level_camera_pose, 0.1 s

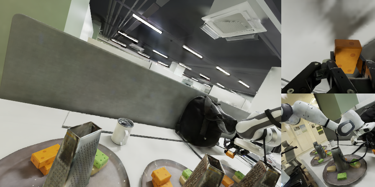R 766 278 690, 16 94 30, -89 1 45, 41. Camera 346, 6 16 99, 93 -36 0
R691570423516594530411501545041

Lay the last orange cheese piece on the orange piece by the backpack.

R684565414520594528419501558000
